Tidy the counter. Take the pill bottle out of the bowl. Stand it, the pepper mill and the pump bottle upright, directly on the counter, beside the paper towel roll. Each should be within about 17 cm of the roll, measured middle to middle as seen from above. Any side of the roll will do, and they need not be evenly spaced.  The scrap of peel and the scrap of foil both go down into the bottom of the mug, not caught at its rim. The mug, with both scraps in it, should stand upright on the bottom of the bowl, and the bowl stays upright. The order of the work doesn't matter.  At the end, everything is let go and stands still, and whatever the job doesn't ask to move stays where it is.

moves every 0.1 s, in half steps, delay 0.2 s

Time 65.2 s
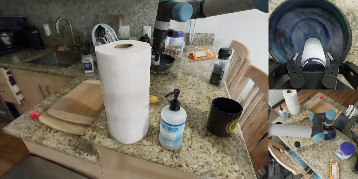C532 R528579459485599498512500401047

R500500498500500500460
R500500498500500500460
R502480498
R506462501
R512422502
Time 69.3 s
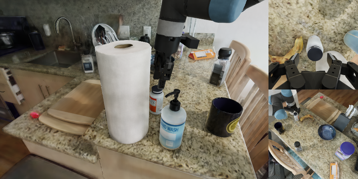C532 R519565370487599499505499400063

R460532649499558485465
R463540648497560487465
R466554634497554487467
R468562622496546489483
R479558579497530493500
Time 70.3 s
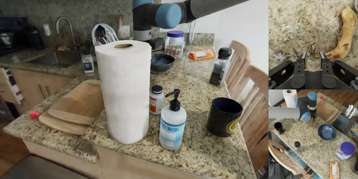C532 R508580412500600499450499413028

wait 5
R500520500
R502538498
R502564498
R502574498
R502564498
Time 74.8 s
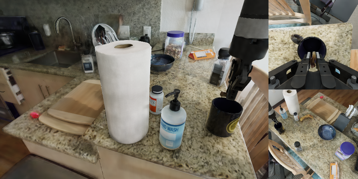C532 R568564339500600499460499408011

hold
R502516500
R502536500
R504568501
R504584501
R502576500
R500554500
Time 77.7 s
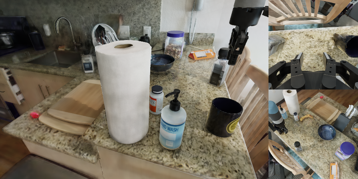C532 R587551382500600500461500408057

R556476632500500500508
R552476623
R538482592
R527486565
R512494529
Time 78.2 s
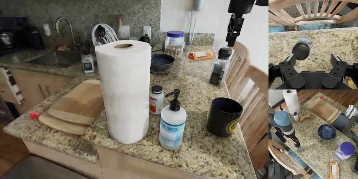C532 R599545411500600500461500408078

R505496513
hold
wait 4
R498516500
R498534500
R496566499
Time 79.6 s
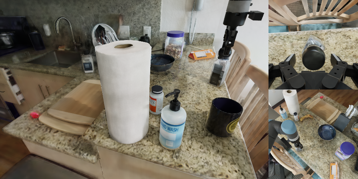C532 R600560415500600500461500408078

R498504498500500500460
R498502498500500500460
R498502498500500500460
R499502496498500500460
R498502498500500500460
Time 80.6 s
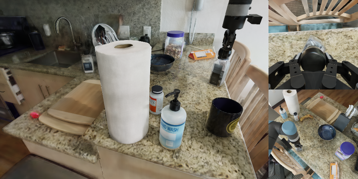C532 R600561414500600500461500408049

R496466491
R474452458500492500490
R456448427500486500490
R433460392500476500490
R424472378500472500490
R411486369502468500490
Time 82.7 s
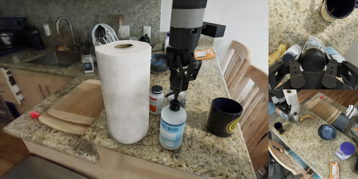C532 R531560348501600500529500404049

R500502500500500500517
R500500500500500502511
hold
hold
hold
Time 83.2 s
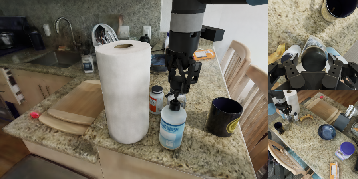C532 R531561348500600500529500404066

hold
R500482500
R500464500
R499430504500498498500
R499410506
R491422533503492496500
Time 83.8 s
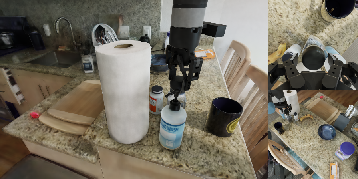C532 R532556348501600499529499404066

R486450558503490496500
R477494599504480491500
R474522623504476489500
R471550639507468485473
R471558637510466484473
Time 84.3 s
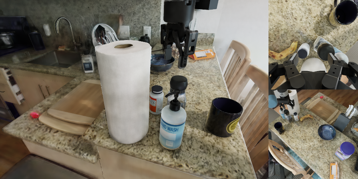C532 R528547364506600502540500408066

R469564637510462482475
R469564637512462482491
R471566639512462482500
R471566637513462484500
R471566637513464486500
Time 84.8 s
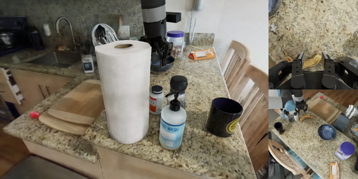C532 R521561395517597514565500424039

R471566637515466489500
R473562629512474490500
R474560621510478492500
R479544590505486495500
R487532563505490497500
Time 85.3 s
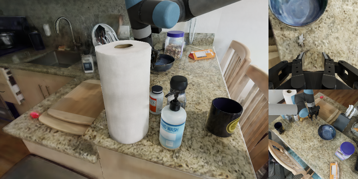C532 R515575425521594529581500442039

R494516529
R499508514
R499502504
hold
hold
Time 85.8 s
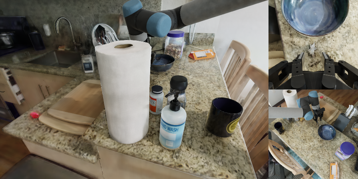C532 R513579433520593532584500445039

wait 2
R503522507500502500500
R506542511500506500500
R512566521500506500500
R515576526
R514564521
R510546512
R505522503
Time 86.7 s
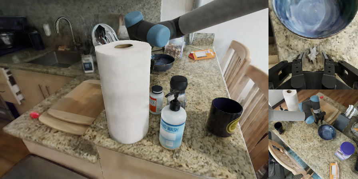C532 R515592437521593531582500443039

R504512501
R502504498498502500461
R500504498498502500461
R500502498500500500463
R500502498500500500476
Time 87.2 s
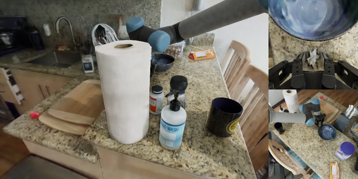C532 R516594438522593530582500442025

R500502498500500500475
R500502498498500500475
hold
hold
hold
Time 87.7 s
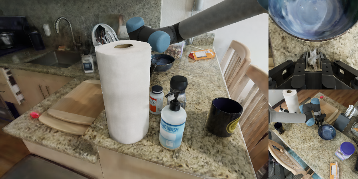C532 R516594438521593531582500443025

hold
R495486493
R492470488
R494442468
R500424453498500502490
R523420419495500505490
R544428397492500507490
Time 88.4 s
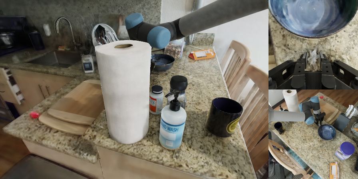C532 R516587433522593530582499443025

R562438378492500509490
R567444377492500509490
R569450376490498510490
R569452378488498510490
R571452378487498512490
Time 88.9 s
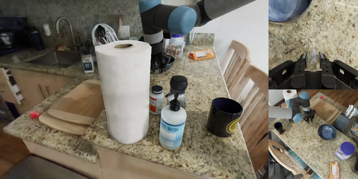C532 R529575407516596522582499443025

R571454378488500510490
R573454378487498512490
R571454378488498510490
R573454376488498510490
R573454376488500510490
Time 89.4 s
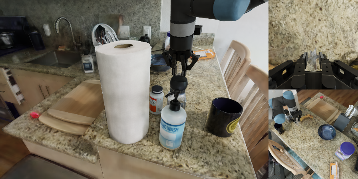C532 R546566378508599511583499445025

R575458377488500510490
R573460376490500508490
R567474385492498507490
R563486397493498505490
R541508431495500503490
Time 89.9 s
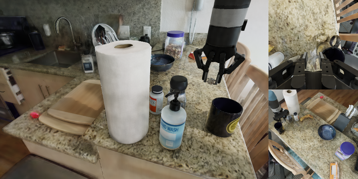C532 R563558349502600502584499445025

R525522458
R507518485
R503506495
R500496500
hold
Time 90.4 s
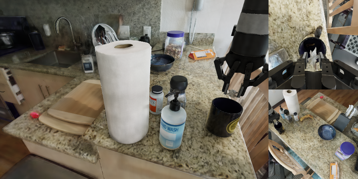C532 R569561340501600500584499445025

R500496500
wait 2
R498514500
R498532502
R498562500
R498578500
R498570498
R500552500
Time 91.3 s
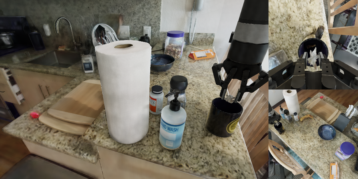C532 R568570340501600500584500445025

R500526498500500502514
R500514498500498502506
R500502498498498500506
hold
hold
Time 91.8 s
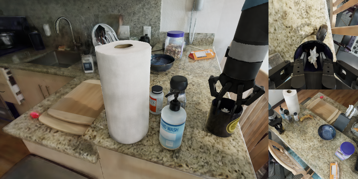C532 R568576340500600500584500446032

hold
hold
R500486500
R500472500
R502440498
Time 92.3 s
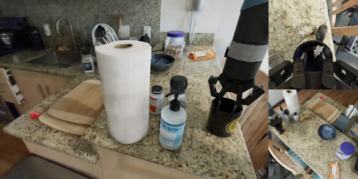C532 R568576340501600500584499446031

R504420499
R519430488
R535456479
R541484472502500502495
R538494475502500500495
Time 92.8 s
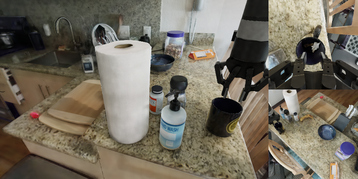C532 R572564337501600499584499446031

R521500486500500500495
R509498496
hold
hold
hold
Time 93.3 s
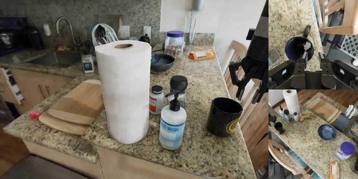C532 R576563334500600500584499446026

R500514500
R500532502
R500560502
R502576500
R502570498
R502550498
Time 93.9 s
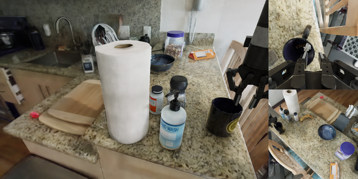C532 R576572335500600500584500446026

R500526500
R500512498
R500504498500500500474
R500502498500500500474
R500502498500500500476
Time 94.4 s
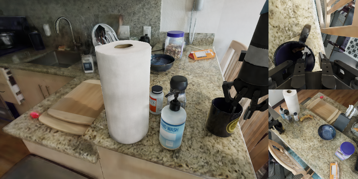C532 R576578335500600500584500446024

R500500498500500500492
R500500498500500500494
R500500498500500500494
R500500498500500500494
hold
R499482504
R498464508
R488446547
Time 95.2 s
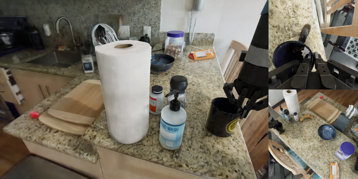C532 R576578334500600500584500446007

R476440583
R465448628
R460458643
R457470655
R457470655
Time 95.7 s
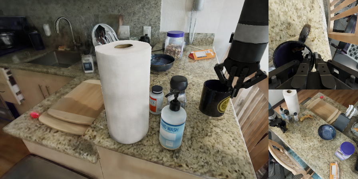C532 R571567354500600500584500446007

R457474655
R457474655
R457474655
R459474655
R459474655
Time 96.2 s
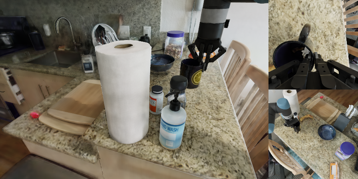C532 R561561388500600500584500446007

R459474655
R457474655
R459476655
R460476653
R460478653
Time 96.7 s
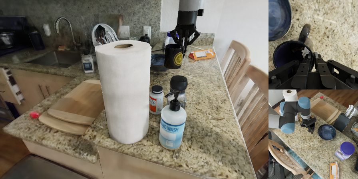C532 R551555423500600500584500446007

R461490645
R465502636
R478520594
R488532557
R497526522
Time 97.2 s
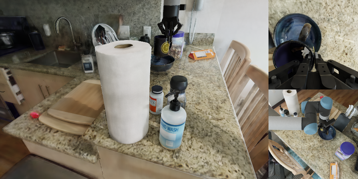C532 R543553454500600500584500446007

R499510512
R501498506
R501498504
R501496504
R501498504
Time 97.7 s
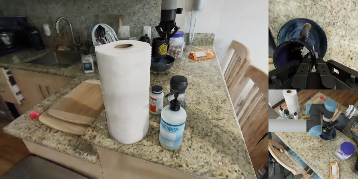C532 R542557457500600500584499446007

R501496504
hold
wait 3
R500514500
R500528500
R498556498
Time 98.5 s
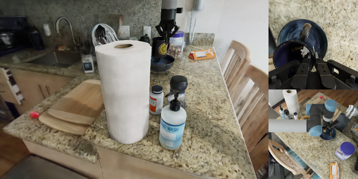C532 R542557457500600500584500446007

R499576496
R499580496
R500570498
R498548498
R499536496
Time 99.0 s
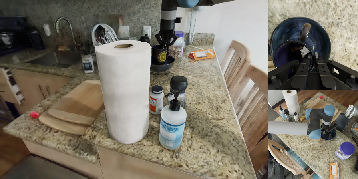C532 R542570457500600500584500446007

R499520496498500500516
R501516496498500500516
R501508496498500500516
R500508498
R498506498
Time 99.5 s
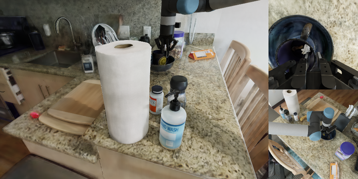C532 R542574457500600500584500446022

R498506498
R500504498
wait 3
R500488498
R500474498
R500440498
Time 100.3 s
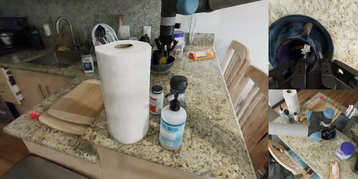C532 R542575457500600499584500446022

R500412498
R515394479
R527392457
R539404439504500501540
R542420435502500500540
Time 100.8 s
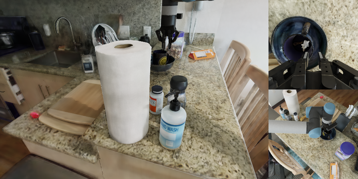C532 R545558453500600499584499446022

R535444448502500500540
R526458465502500500540
R513478484502500500536
R508486493502500500523
R502492500500500500510
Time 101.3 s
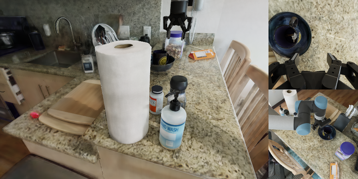C532 R551547442500600500584500446075

R502492500
R502492500
R502494500
R502496500
hold
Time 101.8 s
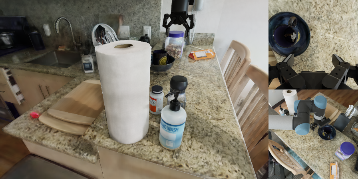C532 R551547442500600499584499446085

hold
hold
hold
hold
hold
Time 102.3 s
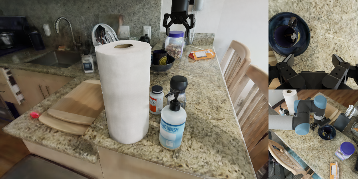C532 R552546442500600500584500446085

hold
hold
hold
hold
hold
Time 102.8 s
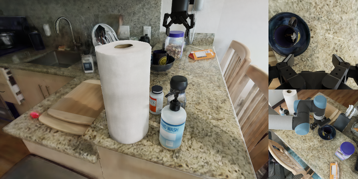C532 R552546442500600500584500446085

hold
hold
hold
hold
hold
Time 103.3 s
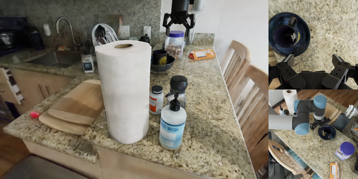C532 R552546442500600500584500446085

done
